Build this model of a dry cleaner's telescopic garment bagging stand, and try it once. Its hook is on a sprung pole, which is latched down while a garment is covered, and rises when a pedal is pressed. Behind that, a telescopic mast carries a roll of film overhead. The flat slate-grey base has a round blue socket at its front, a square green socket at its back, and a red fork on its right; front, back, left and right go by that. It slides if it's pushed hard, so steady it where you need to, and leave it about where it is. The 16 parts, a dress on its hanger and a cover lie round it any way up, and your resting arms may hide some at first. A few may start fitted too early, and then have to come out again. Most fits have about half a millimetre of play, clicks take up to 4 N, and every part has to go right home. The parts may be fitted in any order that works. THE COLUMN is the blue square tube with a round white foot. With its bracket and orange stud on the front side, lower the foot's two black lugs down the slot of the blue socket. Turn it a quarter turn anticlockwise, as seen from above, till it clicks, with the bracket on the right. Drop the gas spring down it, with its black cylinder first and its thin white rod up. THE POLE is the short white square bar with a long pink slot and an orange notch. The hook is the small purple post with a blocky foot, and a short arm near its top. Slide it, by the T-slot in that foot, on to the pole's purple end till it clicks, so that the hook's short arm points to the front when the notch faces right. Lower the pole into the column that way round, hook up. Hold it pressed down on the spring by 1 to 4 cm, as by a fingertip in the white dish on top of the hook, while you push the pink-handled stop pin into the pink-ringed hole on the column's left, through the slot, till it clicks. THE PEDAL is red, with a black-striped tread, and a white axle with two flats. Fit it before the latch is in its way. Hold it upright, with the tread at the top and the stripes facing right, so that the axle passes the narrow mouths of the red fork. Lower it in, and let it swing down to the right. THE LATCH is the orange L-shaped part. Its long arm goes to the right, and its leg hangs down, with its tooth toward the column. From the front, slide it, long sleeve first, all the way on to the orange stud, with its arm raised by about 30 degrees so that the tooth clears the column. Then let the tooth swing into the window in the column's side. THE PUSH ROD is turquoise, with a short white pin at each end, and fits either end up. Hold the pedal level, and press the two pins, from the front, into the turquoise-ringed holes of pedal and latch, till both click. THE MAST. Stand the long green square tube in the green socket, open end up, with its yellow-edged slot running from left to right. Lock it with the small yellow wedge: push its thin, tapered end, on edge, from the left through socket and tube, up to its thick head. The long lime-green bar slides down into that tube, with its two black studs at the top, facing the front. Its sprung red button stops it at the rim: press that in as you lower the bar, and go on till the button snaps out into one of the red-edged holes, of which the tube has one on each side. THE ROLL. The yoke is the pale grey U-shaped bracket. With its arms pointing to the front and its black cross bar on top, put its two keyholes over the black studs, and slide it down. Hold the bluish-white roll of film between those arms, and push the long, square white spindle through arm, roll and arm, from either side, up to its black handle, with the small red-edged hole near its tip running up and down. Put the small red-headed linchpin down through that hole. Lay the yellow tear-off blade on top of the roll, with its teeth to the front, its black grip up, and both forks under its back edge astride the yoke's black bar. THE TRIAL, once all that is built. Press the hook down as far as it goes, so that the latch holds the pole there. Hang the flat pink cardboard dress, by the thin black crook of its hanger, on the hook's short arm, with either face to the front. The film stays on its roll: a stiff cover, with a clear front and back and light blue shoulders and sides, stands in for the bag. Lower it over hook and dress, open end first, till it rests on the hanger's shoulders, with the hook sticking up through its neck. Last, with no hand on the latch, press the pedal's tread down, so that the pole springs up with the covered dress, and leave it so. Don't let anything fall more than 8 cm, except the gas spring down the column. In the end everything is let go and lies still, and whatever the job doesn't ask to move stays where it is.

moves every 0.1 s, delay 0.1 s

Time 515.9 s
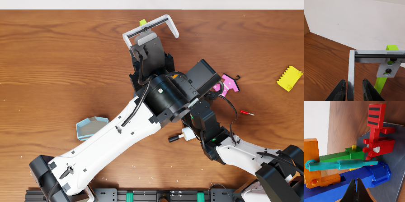C570 R517703328457548576528587460000 L488633330450527582585500552017

R500505508497501502500
R501506508497501502500
R501504506
R501502505
R501500505
